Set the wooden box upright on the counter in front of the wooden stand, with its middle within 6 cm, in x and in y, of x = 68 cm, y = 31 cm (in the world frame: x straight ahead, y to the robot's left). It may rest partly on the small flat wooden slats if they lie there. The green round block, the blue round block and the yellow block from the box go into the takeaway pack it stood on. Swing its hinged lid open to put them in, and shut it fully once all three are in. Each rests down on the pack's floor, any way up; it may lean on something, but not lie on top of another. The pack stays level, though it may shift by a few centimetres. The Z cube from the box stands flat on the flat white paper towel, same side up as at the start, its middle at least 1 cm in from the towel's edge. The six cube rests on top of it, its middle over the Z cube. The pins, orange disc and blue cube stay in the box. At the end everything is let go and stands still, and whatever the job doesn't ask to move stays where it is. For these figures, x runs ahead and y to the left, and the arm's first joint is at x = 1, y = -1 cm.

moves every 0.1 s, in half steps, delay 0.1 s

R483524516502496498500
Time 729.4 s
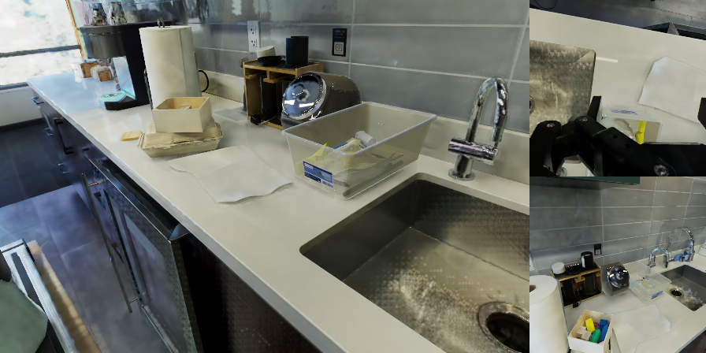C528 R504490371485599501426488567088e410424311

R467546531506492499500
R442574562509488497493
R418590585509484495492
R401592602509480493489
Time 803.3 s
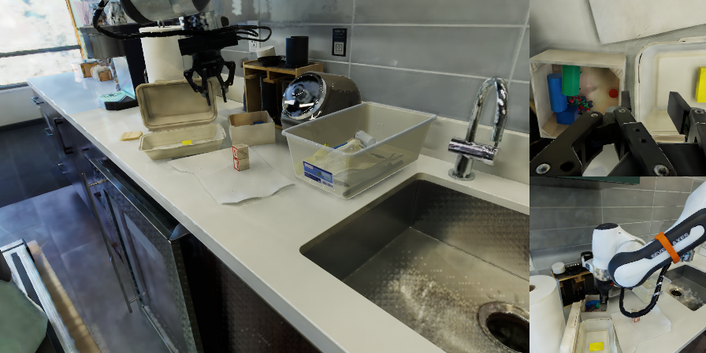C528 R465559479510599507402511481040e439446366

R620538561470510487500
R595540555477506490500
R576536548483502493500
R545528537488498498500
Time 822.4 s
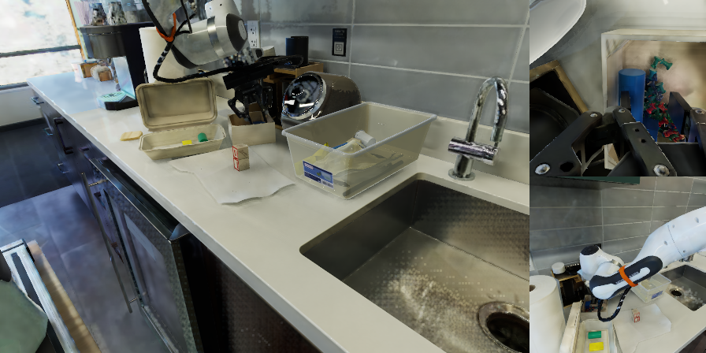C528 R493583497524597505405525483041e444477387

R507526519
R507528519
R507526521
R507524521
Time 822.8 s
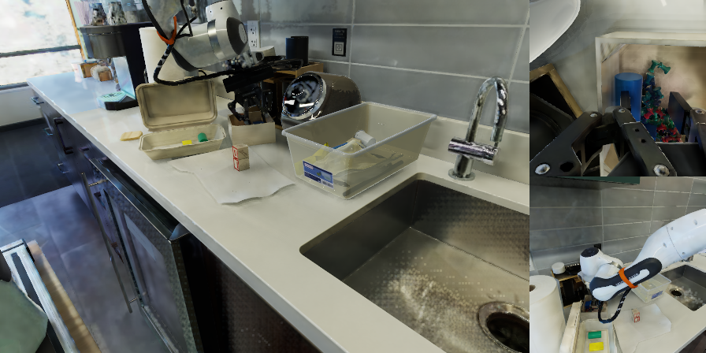C528 R492585496524597504404524483041e444478387

R507522521
R507522521
R507522521
R507522521
R507522519
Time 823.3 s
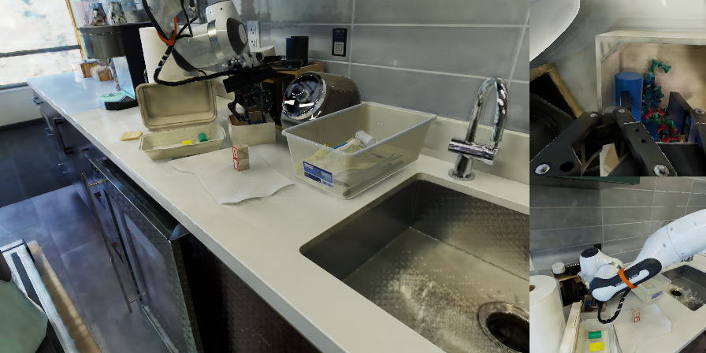C528 R492585497524597504405525483041e444478387

R506522515
R504520511
R503518509
R503518509
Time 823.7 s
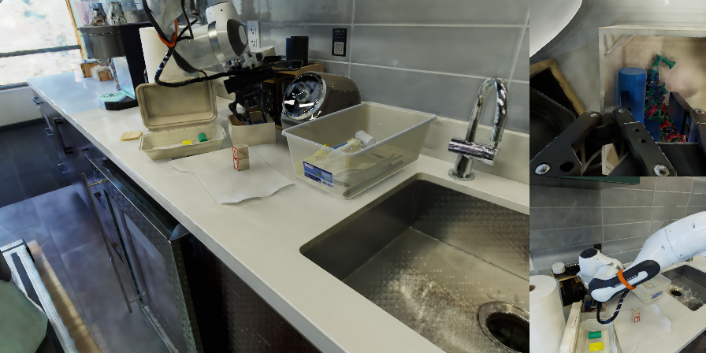C528 R493585498525597505405525483041e444480388

R501518506
R501518506
R501518506
R501518506
R501518506
R501516504
R501516504
R501516504
R501516504
R501516504
R501516504
R501516504
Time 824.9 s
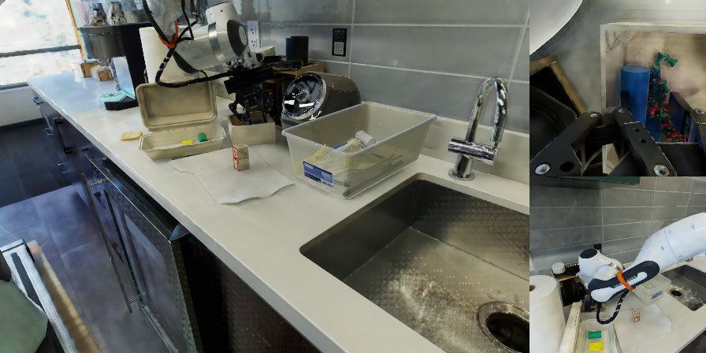C528 R493585499525597505405526482041e443481388

R502516502
R502516502
R502516502
R502516502
R502516502
R502516502
R502516502
R502516502
R502516502
R502516502
R502516502
R502514502
R502514502
R502514502
R502514502
R500514502
R502514500
R502514500
R502514500
R502514498
R503514496
R503514494
R503514492
R503514490
R504514488
R506512487
R506510487
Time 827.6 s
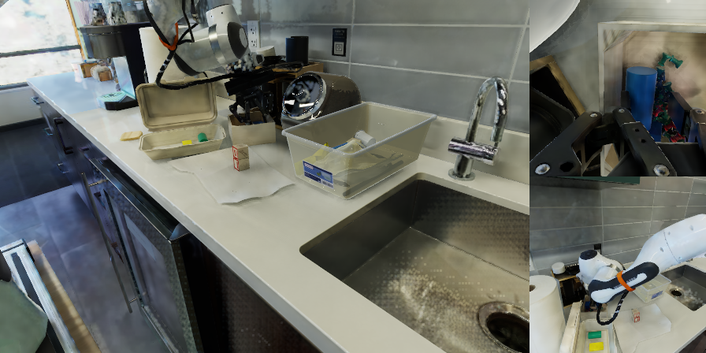C528 R493587499525597505405526482041e444481388

R506510485
R507510483
R507510483
R507510483
R507510483
R507510483
R507510483
R507510483
R507510483
R507510483
R507510483
R507510483
R507510483
R507510483
R507510483
R503508492500500502460
R500508502500500502460
R500508500500500502462
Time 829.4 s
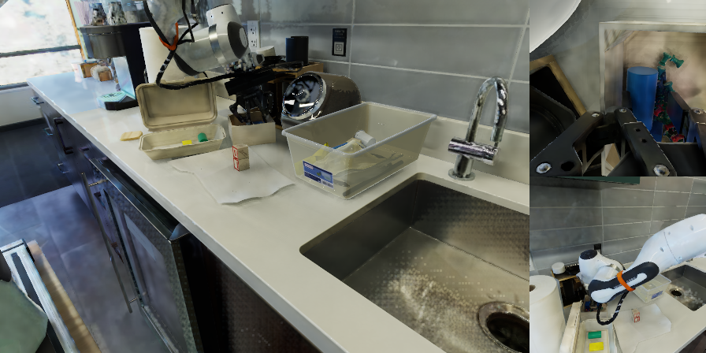C528 R494586499525597506405526482033e444481388

R496506501499500504473
R494506501499500504474
R494506501499500504474
R494506501499500504474
R494506501
R494506499
R494506499
R494506499
R494506499
R494506499
R494506499
R494506499
R494506499
R494506499
R490488497
R487468494
R479446489
R474424484
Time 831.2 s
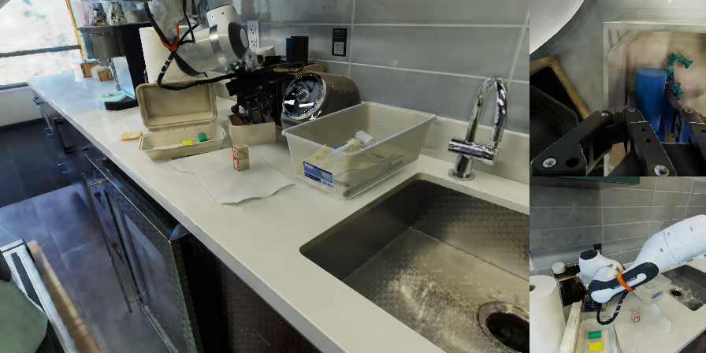C528 R494587499525597506405526482027e444481388

R465398474
R461380462
R445374447
R431378433497500508490
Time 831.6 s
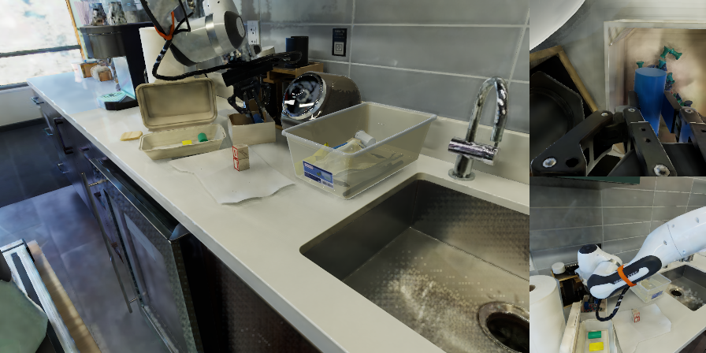C528 R491578500525596507405526482027e442475387

R407394417500500512490
R389408406502500514490
R374426400504498517490
R366438397507498519490
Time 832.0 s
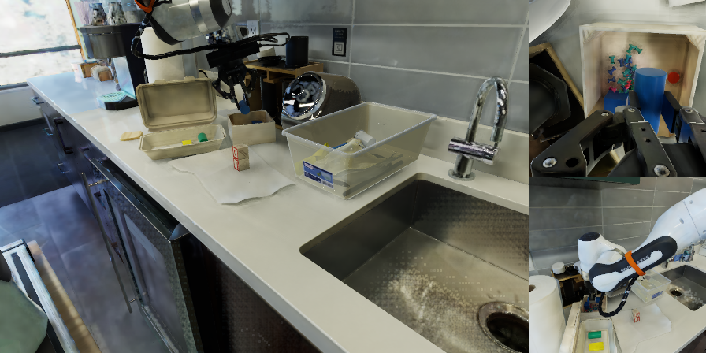C528 R480567495520598509404521480027e439462380

R362452398509498522490
R360462398509496522490
R361474402509496520490
R362482408509494520490
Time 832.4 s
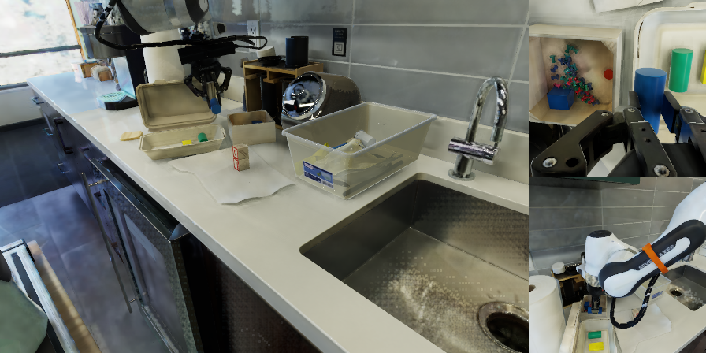C528 R462563488510599512403513478027e436450373

R365496417509494518490
R370506423510492516490
R388522436508494511490
R407536447507494509490
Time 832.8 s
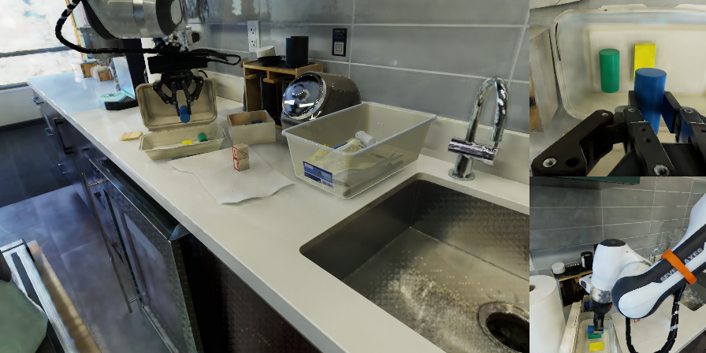C528 R439567480498598518403502475027e432444367

R439542462503498505490
R461546478
R479546493
R490544498
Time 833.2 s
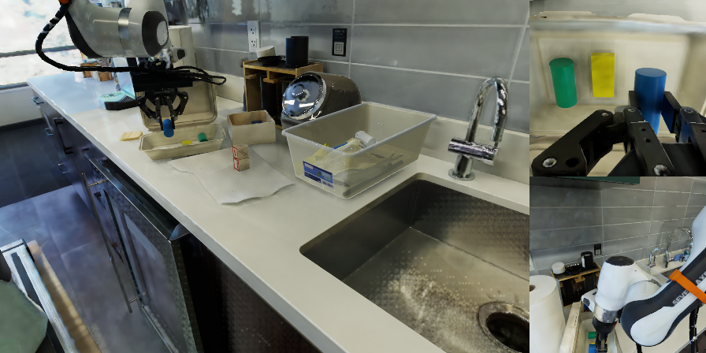C528 R429574476494598519404499472027e432444368

R497542504
R501538506
R500526510
R500518510
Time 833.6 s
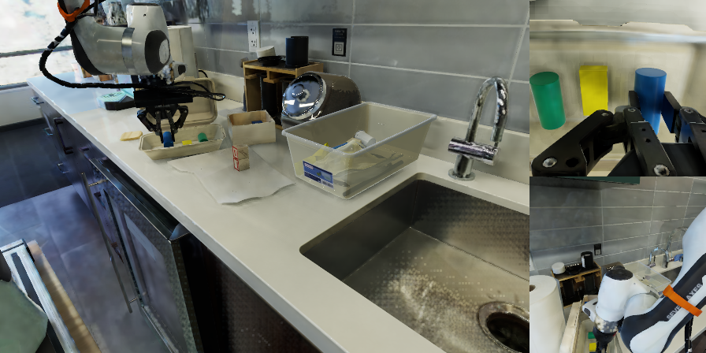C528 R427584476492598519404498472027e432449373

R503502509
R503492505
R504488503
R504488503
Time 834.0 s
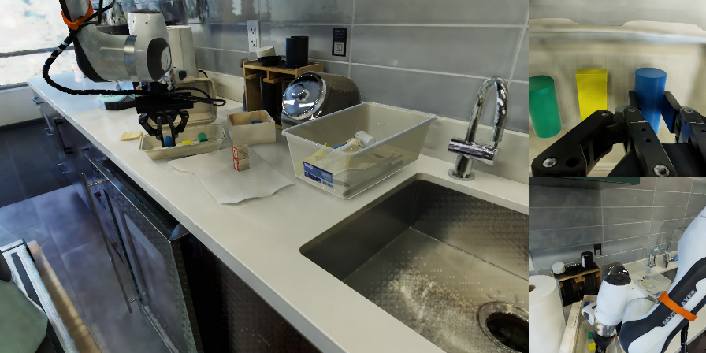C528 R427587476492598519404498472027e433451375

R504488503
R504488501
R502488500
R502488498
R501488496
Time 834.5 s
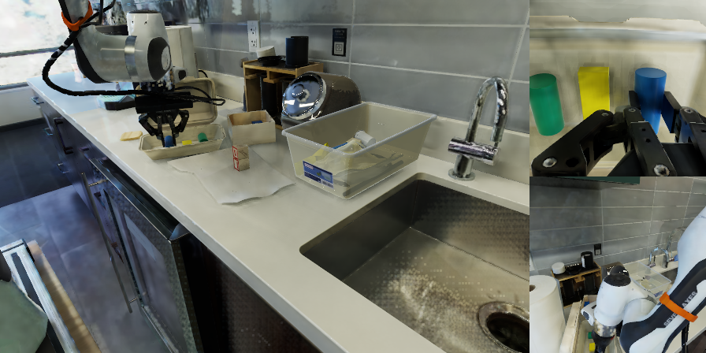C528 R427587477494598519404499473026e432451375

R503490496
R503490494
R501492494
R501494492
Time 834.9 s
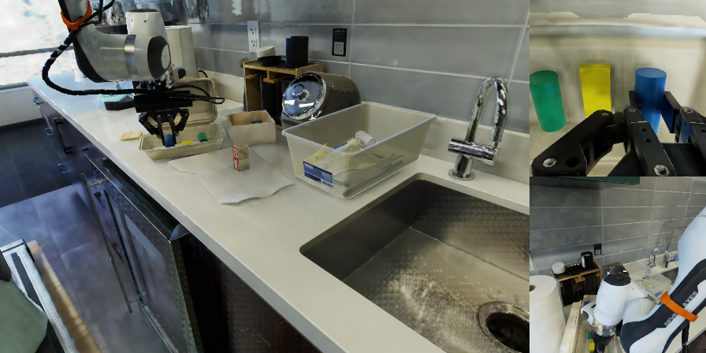C528 R428586478494598520404500474026e432451375

R499498492
R498500490
R499502492
R499502494
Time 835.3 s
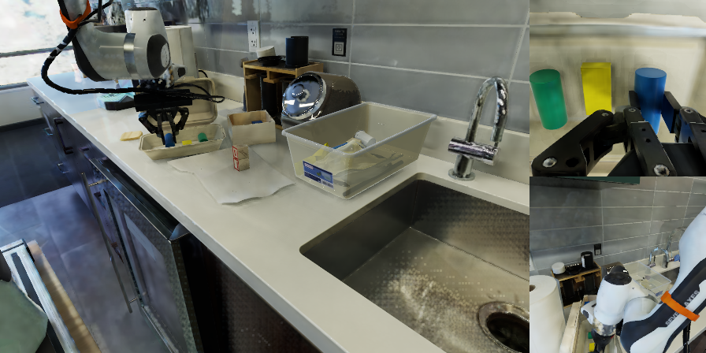C528 R428585478495598520404500474026e432450374

hold
hold
hold
hold
R500500500500500500514
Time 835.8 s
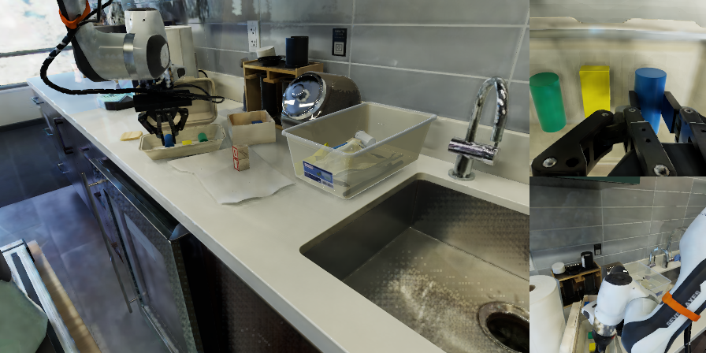C528 R428586477495598520404500473026e432450374

R500500500500500500514
R500500500500500500514
R500500500500500500507
R501474496
